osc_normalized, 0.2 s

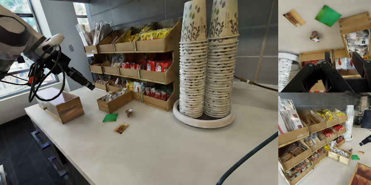R 456 8 168, 57 -20 -80, 31 95 -2, 46. Camera 208 -504 329, 66 65 -38, 66 -75 -12

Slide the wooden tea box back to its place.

[-0.062, 0.090, 0.012, 0.004, 0.013, 0.025, -0.05]
